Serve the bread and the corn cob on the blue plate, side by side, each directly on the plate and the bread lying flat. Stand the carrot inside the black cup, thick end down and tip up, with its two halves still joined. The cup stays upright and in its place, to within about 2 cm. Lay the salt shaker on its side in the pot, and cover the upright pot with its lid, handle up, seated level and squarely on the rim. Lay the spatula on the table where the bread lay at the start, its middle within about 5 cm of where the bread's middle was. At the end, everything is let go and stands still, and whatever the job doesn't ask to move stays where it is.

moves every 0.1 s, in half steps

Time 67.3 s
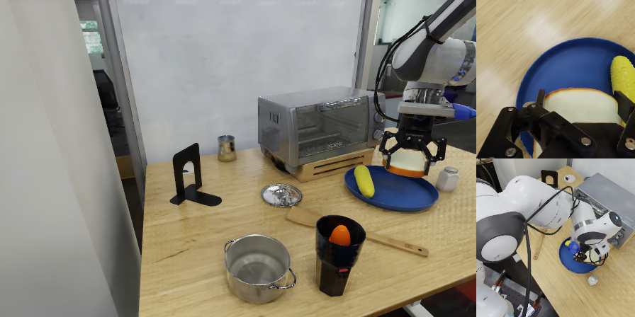C525 R611589401483594469410498543085e634456326

R505534471501476496490
R508534479500478494490
R509530482500480494490
R508524487500484494490
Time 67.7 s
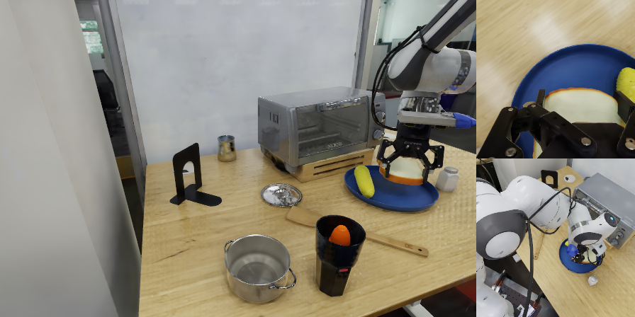C525 R610594399485594468406497534085e632456327

R509520489500486494490
R509518489500488494490
R512518490500488494490
R512514490500490494490
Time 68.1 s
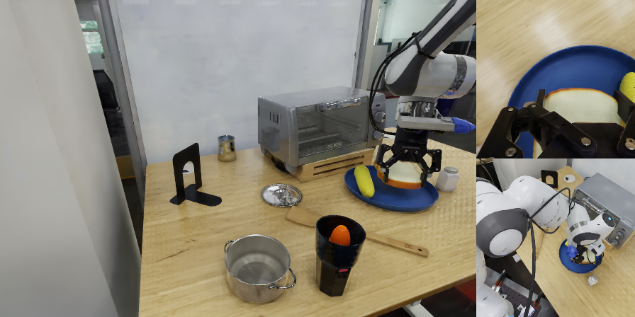C525 R610597398487594467404497529085e631457328

R512514492500490494490
R512512492500492494490
R512510492500492494490
R510506493500494494490
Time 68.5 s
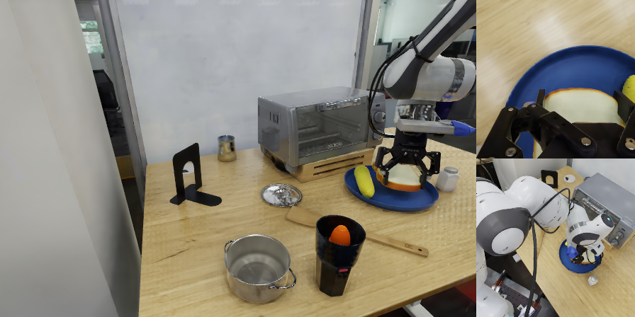C525 R610598397488594467404497527085e630458329

R511504494500496494490
R511502494500496494490
R513502494500496494490
R513502494500496494490
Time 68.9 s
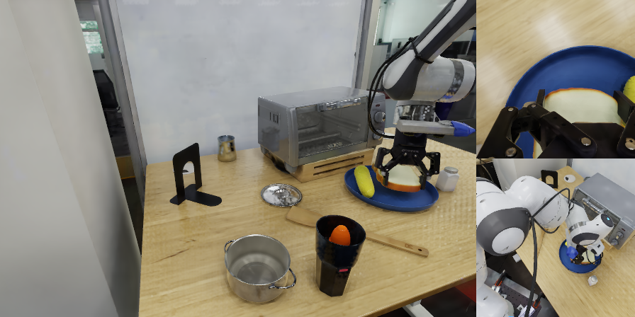C525 R610598397489594467403498526085e630458329

R511500494500498494490
R510500497
R506498498
R504498499
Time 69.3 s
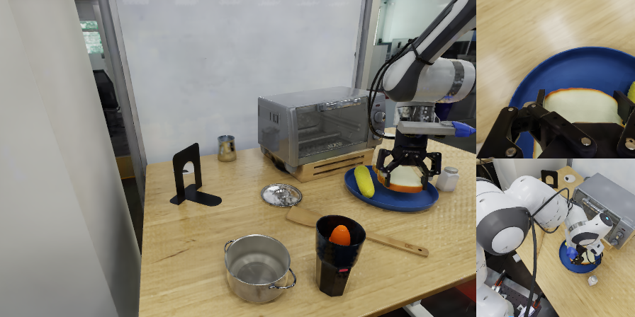C525 R611599397491594467403499524085e630458329

hold
hold
hold
hold
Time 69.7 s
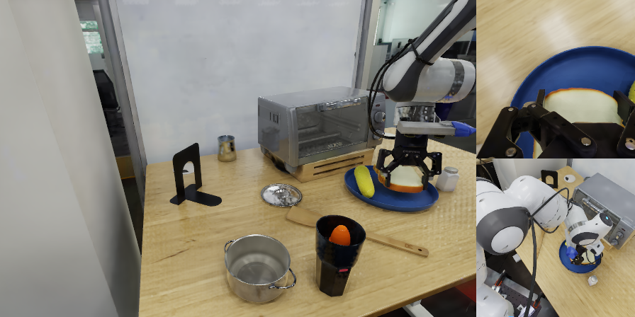C525 R611599397492594467403500525085e630458329

hold
R500506500
R500516500
R500524500
R498530501
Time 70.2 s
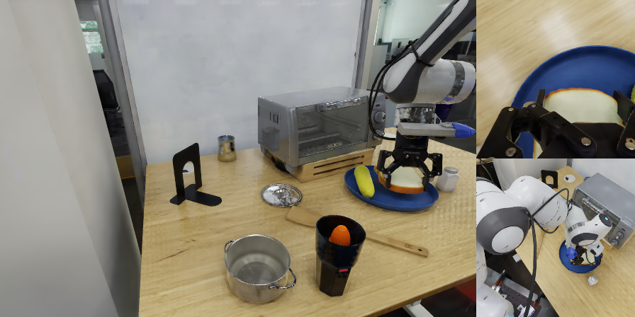C525 R612600396492594467403501525085e629458329

R496532501
R492532502
R490530501
R488528502
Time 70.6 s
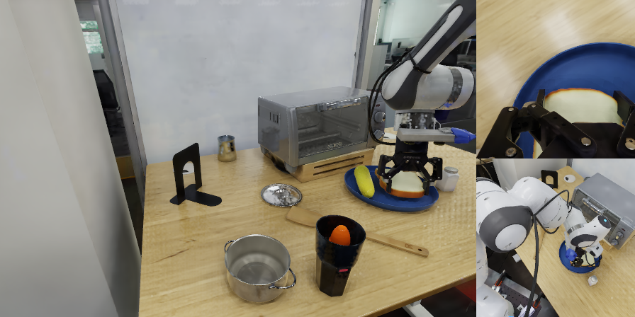C525 R613603396494594467403503525085e628460330

R486524502500500506490
R486520502500500506490
R486518502498500507490
R486514502499498509490
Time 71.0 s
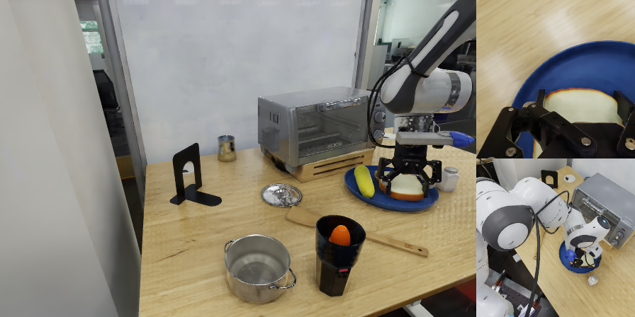C525 R613605396494594467403503526085e627460331

R487512504499498509490
R485510505501498508490
R485508505501498508490
R487508504499498509490
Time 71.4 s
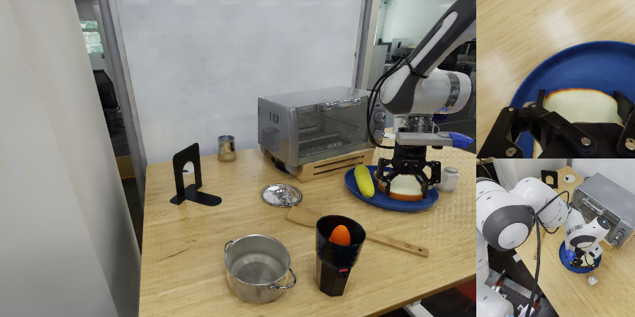C525 R612605396493594467403502525085e627461331

R490508503498498507490
R496506506
R498504507
R498502507
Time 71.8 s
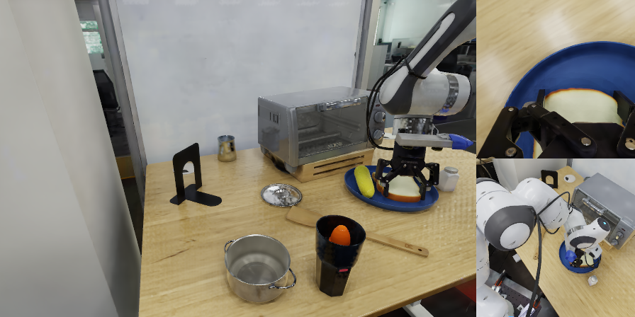C525 R611606396491594467403499525085e627461332

R499500504
hold
hold
hold
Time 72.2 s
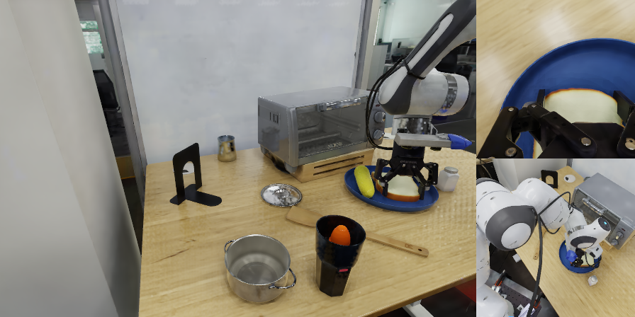C525 R611606397491594467403499525085e627462333

hold
R501498496
R501498496
R501498496
R501498496
hold
R501498497499500498514
hold
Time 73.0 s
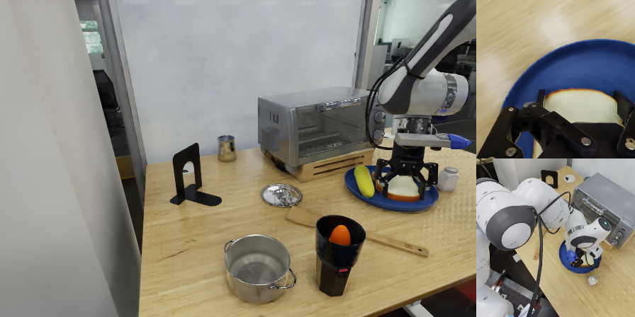C525 R611606397491594467403499525087e627462333

hold
hold
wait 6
R500500500
R499500498
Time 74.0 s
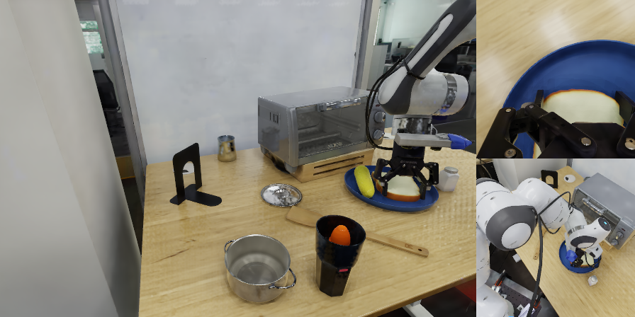C525 R611606396491594466403500525088e627462333

R498502494
R497504490
R498506486
R499508484
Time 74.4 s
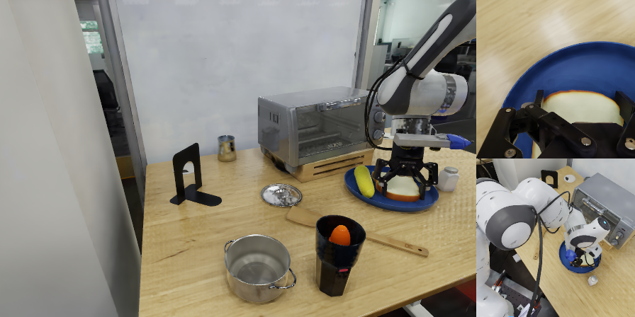C525 R611607396492594466403500525088e627462332

R498506482498502501500
R498504482
R499496484493502504500
R496488482487502506500
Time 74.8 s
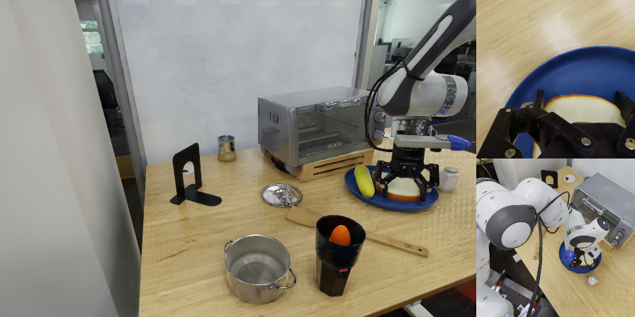C525 R611607394492593464403501525088e627462332

R498476486482502508500
R498468494480502509500
R498458501478502509500
R499454504478502509500
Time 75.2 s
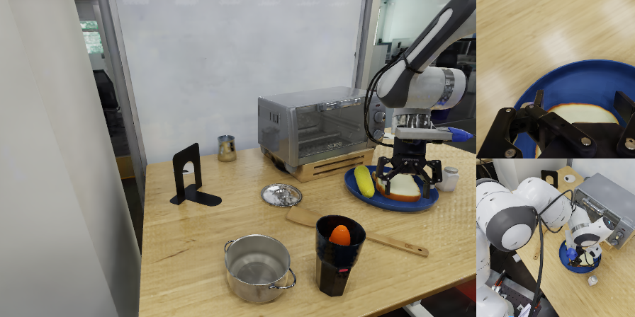C525 R610602392489589455403501525088e628462333

R500458506480500509500
R502464506482500508500
R502478506487498506500
R502490506491498505500
